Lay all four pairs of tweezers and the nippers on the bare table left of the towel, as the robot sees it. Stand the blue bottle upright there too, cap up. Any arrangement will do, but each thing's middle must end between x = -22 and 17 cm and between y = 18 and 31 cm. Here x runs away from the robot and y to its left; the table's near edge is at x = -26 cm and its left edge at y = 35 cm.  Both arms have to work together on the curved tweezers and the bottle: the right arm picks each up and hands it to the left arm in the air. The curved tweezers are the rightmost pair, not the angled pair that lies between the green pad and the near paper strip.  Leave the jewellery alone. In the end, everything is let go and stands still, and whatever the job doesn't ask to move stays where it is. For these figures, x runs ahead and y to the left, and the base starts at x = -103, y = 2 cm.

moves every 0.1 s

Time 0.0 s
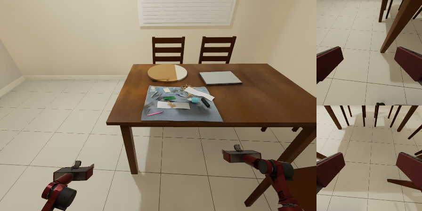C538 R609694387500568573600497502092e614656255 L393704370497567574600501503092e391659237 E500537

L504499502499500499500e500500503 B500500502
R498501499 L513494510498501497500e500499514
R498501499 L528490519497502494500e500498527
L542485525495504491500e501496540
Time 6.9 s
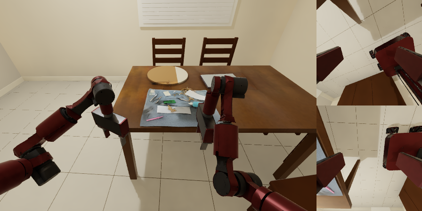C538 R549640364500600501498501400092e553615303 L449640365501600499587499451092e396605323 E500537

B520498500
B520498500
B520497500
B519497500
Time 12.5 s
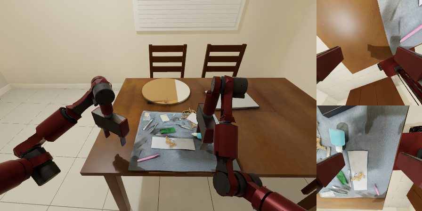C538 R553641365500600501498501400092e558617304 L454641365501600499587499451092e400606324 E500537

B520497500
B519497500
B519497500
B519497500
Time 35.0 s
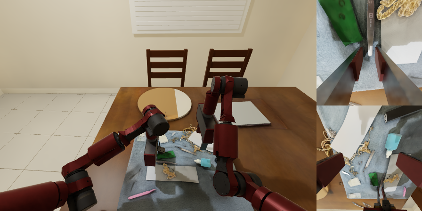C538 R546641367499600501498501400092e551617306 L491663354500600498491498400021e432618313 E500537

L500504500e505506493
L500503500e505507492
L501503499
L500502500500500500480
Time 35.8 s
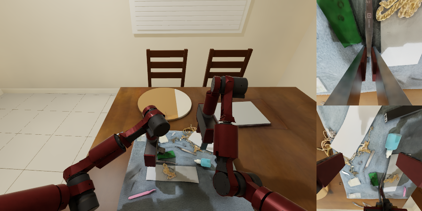C538 R546641367499600501498501400092e551617306 L491664354501600499491499400007e433620312 E500537

L500494500
L500488500
L500486500
L501485500
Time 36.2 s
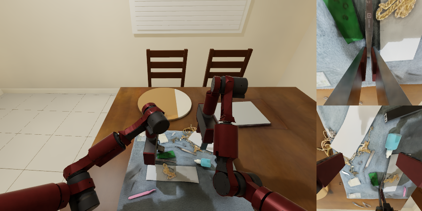C538 R546641367499600501498501400092e551617306 L490660354500600499491499400007e434619312 E500537

L501491500
L501491500e506498498
L500488500e507497499
L501486499
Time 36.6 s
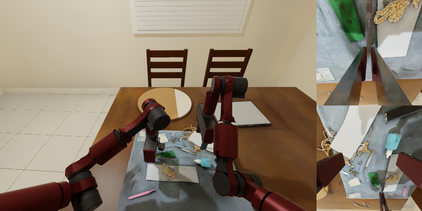C538 R546641367499600501498501400092e551617306 L491655354500600498491499400007e436617312 E500537

L501486500
L501491500
L500496500
hold
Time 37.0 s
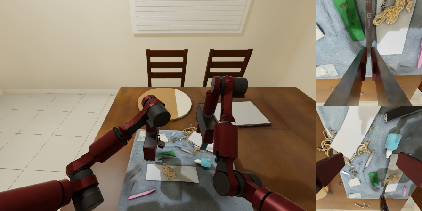C538 R546641367499600501498501400092e551617306 L491652354500600499491499400007e435616313 E500537

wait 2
L493502501500498500494e494503501
L473508503499495499494e476512502
L446515504498491499494e453522502
L423518501498488499494e433528499
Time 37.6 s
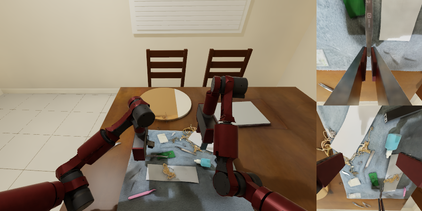C538 R546641367499600501498501400092e551617306 L476656355502600498501498400007e422622313 E500537

L411516495499488499494e421528494
L405512489500488501494e415523489
L404507484501489503494e416515485
L416501480501492503494e425509482
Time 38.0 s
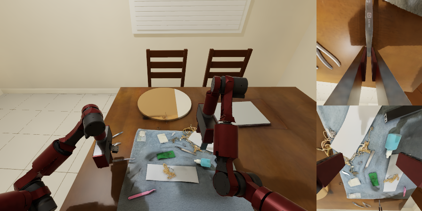C538 R546641367499600501498501400092e551617306 L437659349502600499517498402007e390630308 E500537

L437499481501494502494e443503484
L460498487501496502494e464500489
L485500495e487499496
L497500499
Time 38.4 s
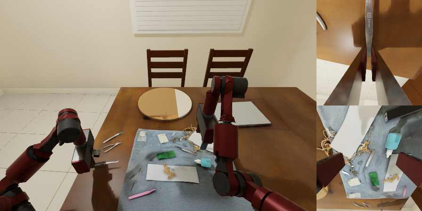C538 R546641367499600501498501400092e551617306 L423659345499600500522500403007e375631304 E500537

hold
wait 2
L500506501
L500512501
L499514500
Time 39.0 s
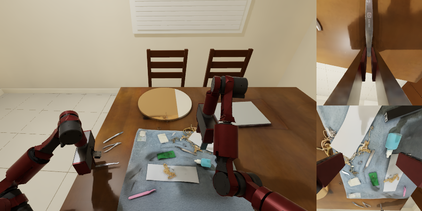C538 R546641367499600501498501400092e551617306 L423662345500600499522500403007e375632303 E500537

L499511500
L500507500
L500505500
L500504500
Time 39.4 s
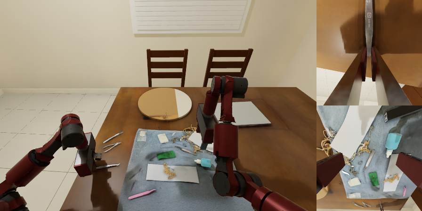C538 R546641367499600501498501400092e551617306 L423665345500600499523499403007e374633301 E500537

L500503500
L500502500500501500518
L500500500500501500518
L500500500500500500506
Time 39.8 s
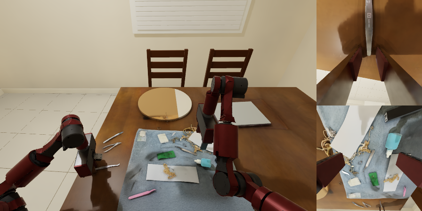C538 R546641367499600501498501400092e551617306 L423665345500600499522499402024e374633301 E500537

hold
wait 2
L500494500
L501488500
L501486501
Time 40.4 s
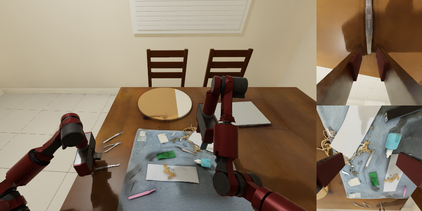C538 R546641367499600501498501400092e551617306 L423663345499600499522500402024e374632302 E500537

L501491501
L501491501
L500487500
L500486500
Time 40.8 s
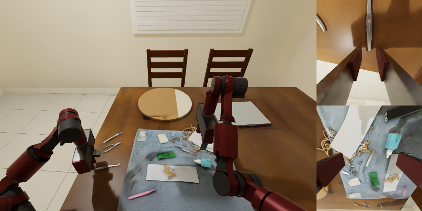C538 R546641367499600501498501400092e551617306 L423658345499600499522500402024e375631305 E500537

L500487500
L500492501
L500498501
hold
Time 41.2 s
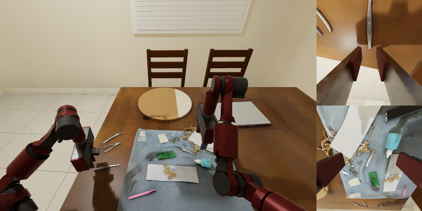C538 R546641367499600501498501400092e551617306 L423656345500600500522500402024e377630306 E500537

hold
L508502496e506502500
L530507487498499500500e523506501
L556511476497499500500e544510501
L575511465497500500500e560512499
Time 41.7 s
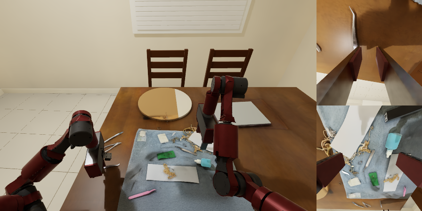C538 R546641367499600501498501400092e551617306 L440659338500600497524497403024e389632306 E500537

L586506457498500500500e570510496
L586499454501499500500e572506493
L574493458503499500500e565501491
L558490465503500499500e552498491
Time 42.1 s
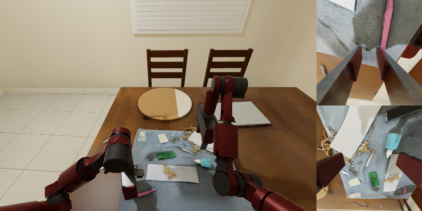C538 R546641367499600501498501400092e551617306 L473658320500600498525499403024e416634304 E500537

L537491477e533498493
L514496492e512499497
L502499499
hold
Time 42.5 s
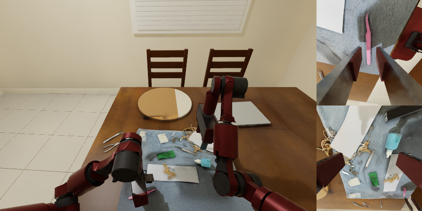C538 R546641367499600501498501400092e551617306 L480656317500600499525499403024e423634302 E500537

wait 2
L500506501500499500500
L501512501
L501514501500499500500e504513483
L500514501e507515479
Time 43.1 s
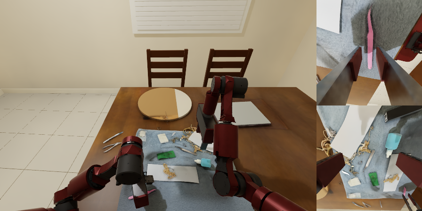C538 R546641367499600501498501400092e551617306 L480661317500600500526500403024e423637299 E500537

L501514499
L500508499
L500503500e507508486
L500503500e511509483
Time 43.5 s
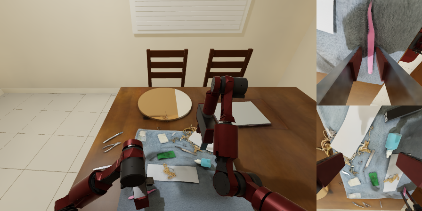C538 R546641367499600501498501400092e551617306 L480664317500600500526500404024e425640294 E500537

L501504498
L500504499
L500502500500500500476
L501501500500500499476e505503493
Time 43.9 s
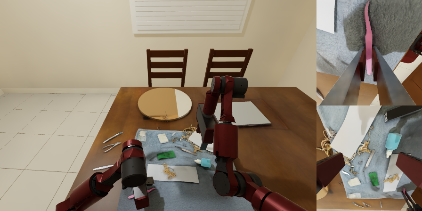C538 R547641367499600501498501400092e551617306 L480664318500600500527500404009e426641292 E500537

L500502498499500500492e503504492
L500498498499500500492
L500500499500500500492
L500494499
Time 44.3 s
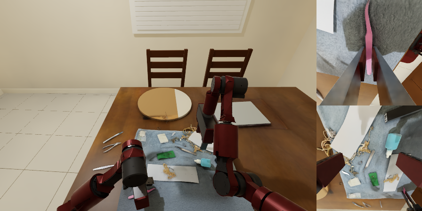C538 R546641367499600501498501400092e551617306 L480664317500600500527500404009e428642291 E500537

L500488500
L501486501
L501486500e516497495
L501486500e517497494
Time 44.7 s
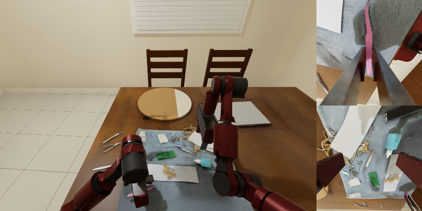C538 R546641367499600501498501400092e551617306 L480658317500600500527500404009e432640291 E500537

L501486499
L501486500
L501490500
L500496500
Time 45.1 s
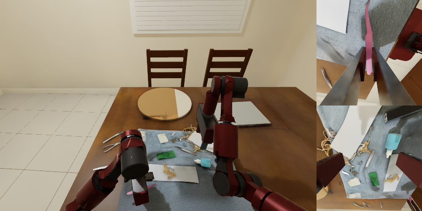C538 R546641367499600501498501400092e551617306 L480654317500600500527500404009e435638291 E500537

hold
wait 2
L495503503e493501503
L479510511499502500492e474504510
L459516520499504501492e450505518
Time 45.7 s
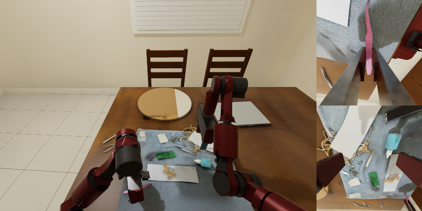C538 R546641367499600501498501400092e551617306 L474657320500600498525499403009e427639294 E500537

L442517527500504501492e430502523
L432513531500504501492e418495524
L428505530e415487522
L435497525501502500492e424483516
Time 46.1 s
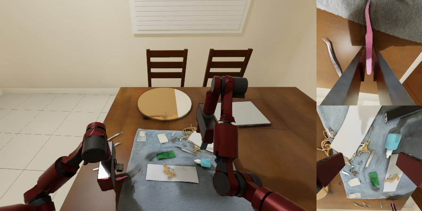C538 R546641367499600501498501400092e551617306 L446661331499600498520498402009e397637302 E500537

L447494519e439482510
L466494512e461487506
L487497505e485494502
L497499501
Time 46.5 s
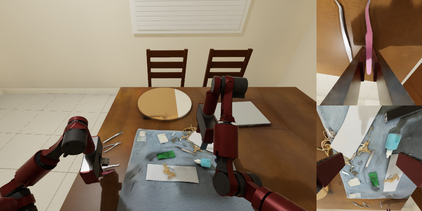C538 R546641367499600501498501400092e551617306 L434659335499600499519499402009e381632305 E500537

L500500500
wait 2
L500506500
L500512500
L499513500
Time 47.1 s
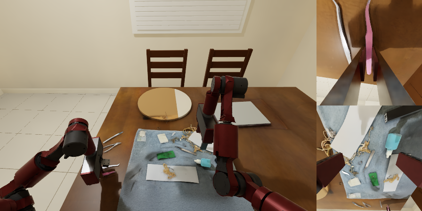C538 R546641367499600501498501400092e551617306 L434662335500600499519499402009e380633304 E500537

L499512500
L500507500
L500504499e505507494
L500503500e506507493
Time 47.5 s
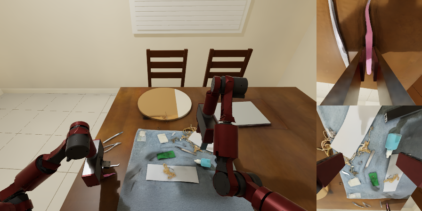C538 R546641367499600501498501400092e551617306 L434665335500600499519499402009e380635302 E500537

L500504500
L500503500
L500502499500500500514
L500501500500500500514
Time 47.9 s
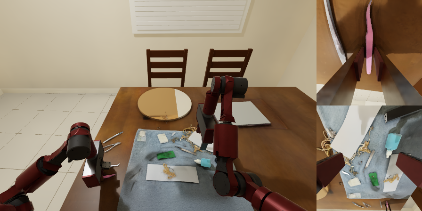C538 R546641367499600501498501400092e551617306 L434666335500600499519499402020e381636301 E500537

L500500500500500500505
hold
hold
hold
L501494500
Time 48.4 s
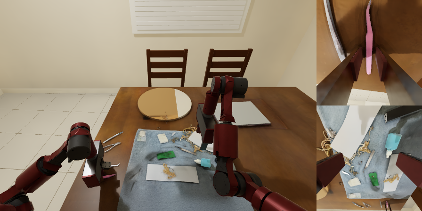C538 R546641367499600501498501400092e551617306 L434666335500600499519499402023e381636301 E500537

L501488501
L501485501
L501491500
L501491500500501500535
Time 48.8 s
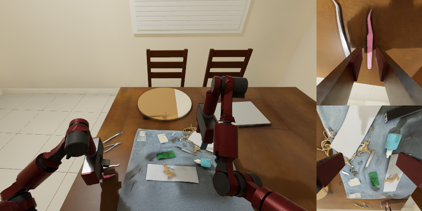C538 R546641367499600501498501400092e551617306 L435661335500600499519499402034e383635303 E500537

L500488500500500500535e508499503
L500486501501500500512e509498504
L501491500
L500497500
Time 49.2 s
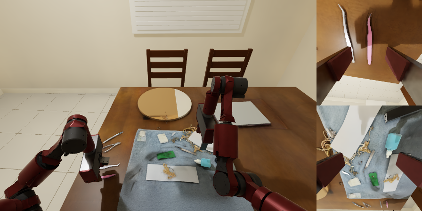C538 R546641367499600501498501400092e552618306 L435657336499600500518500402058e385634304 E500537

hold
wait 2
R507506492500504500500e508511496
R519521469500512500500e527537484
R525533448499515500500e540555472
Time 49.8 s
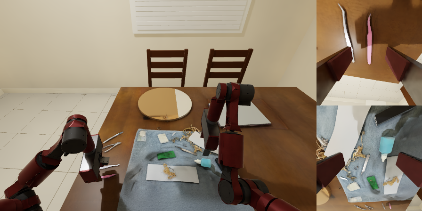C538 R551646359499600501486501401092e557625303 L435657336500600500518500402058e385634304 E500537

R520528453499509499500e534543473
R509513478499503499500e515519487
R502503495
hold
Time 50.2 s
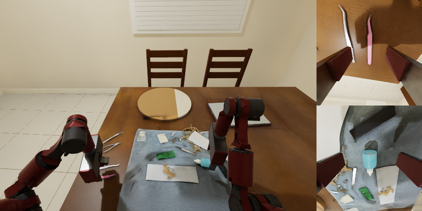C538 R555652349500600500480500402092e565635297 L435657336500600500518500402058e385634304 E500537

hold
hold
R500503501500499500460
R500507501501499500460
R500508501501498500484
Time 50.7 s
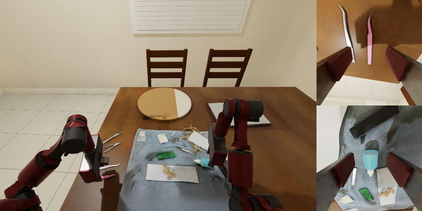C538 R555653349500600500482500402055e565636296 L435657336500600500518500402058e385634304 E500537

R500508501
R500510501
R500513500
R500513500
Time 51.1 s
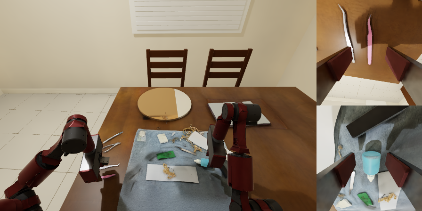C538 R555658350500600501483501401053e565638294 L435657336500600500518500402058e385634304 E500537

R500513500
R500508499
R500505499
R500505500
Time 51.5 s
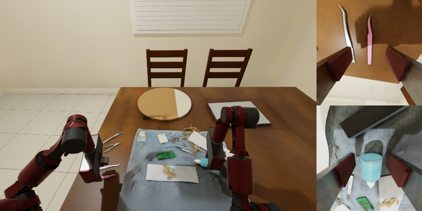C538 R555661350500600501483501401053e565639292 L435657336500600500518500402058e385634304 E500537

R500503500500500500460
R500501500500500500460
R500500500500500500466
R500500500500500500466
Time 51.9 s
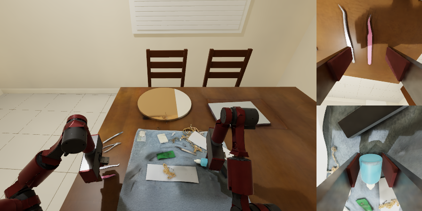C538 R555662350500600501483501401034e565639292 L435657336500600500518500402058e385634304 E500537

R500500500500500500466
R500494500
R500488500
R499486500
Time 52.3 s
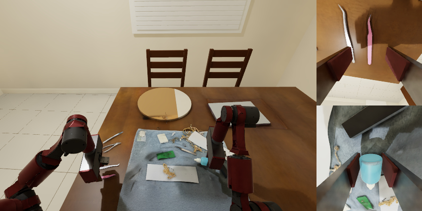C538 R555659350500600501483500401034e565638293 L435657336500600500518500402058e385634304 E500537

R499485501
R500485501
R500485500
R499490500
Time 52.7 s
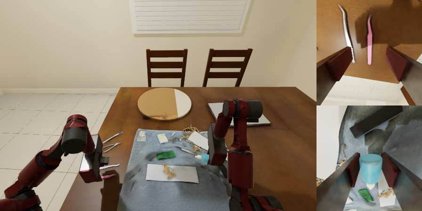C538 R555654350500600501483501402034e565636296 L435657336500600500518500402058e385634304 E500537

R499496501
hold
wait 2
L509499503500500496500e505501500
L533496512500501488500e516503500
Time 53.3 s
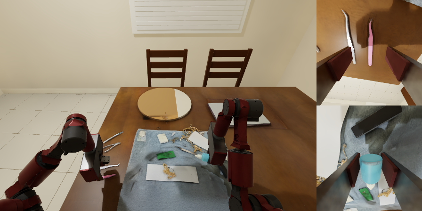C538 R555653350500600501483501402034e565635297 L438656337504600500518499402058e388634304 E500537

L561489523501503479500e531504500
L581480532502503470500e544505498
L588471538504503466500e550505495
L585464540505501467500e551502494
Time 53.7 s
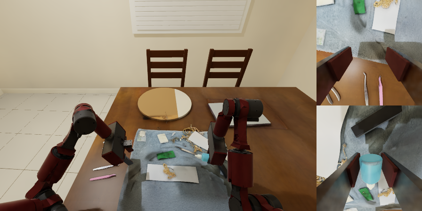C538 R555653350500600501483501402034e565635297 L471647352546589503513497401058e404636303 E500537

L573463537505500470500e547499494
L552469529505499477500e536499493
L531480519503499485500e524499495
L511493506501500495500e509499498
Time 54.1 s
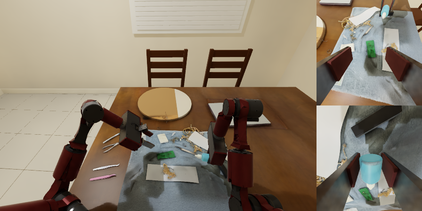C538 R555653350500600501483501402034e565635297 L490636362570571509513500401058e418636301 E500537

L502498500
hold
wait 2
R490501506499497504490e497497502
R462505519499490516490e488491504
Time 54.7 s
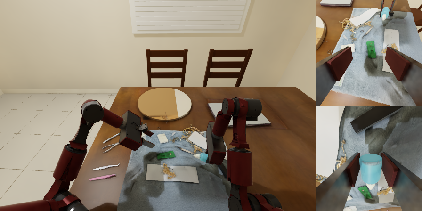C538 R550654352494600500487499401034e563634297 L490636363570571509513500401058e418636301 E500537

R427505530500484529490e478484504
R399497531501483539490e472479505
R386483525501485544490e471477504
R399474515500490539490e475479503
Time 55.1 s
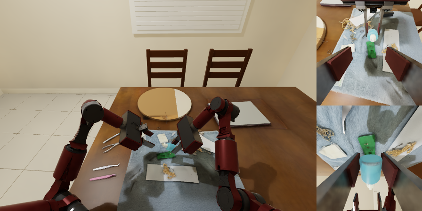C538 R509650363442581493511499401034e553626299 L490636363570571509513500401058e418636301 E500537

R435477507499495526490e484486502
R475489502499498510490e494494501
R495498501
R500500500
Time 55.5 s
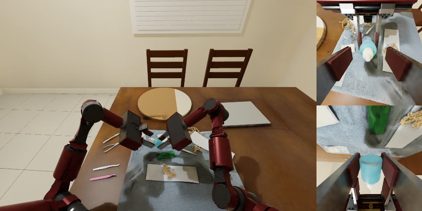C538 R497646364430571490514500401034e550623299 L490636363570571509513500401058e418636301 E500537

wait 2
L503504501500499501500
L505506502501499502500
L506506502
L505506502
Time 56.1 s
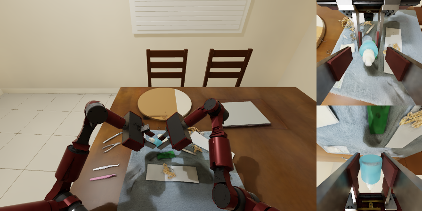C538 R497646364430571490514500401034e550623299 L492638363569572510514500401058e419636301 E500537

L505506501
L505505500
L504504500
L503503501
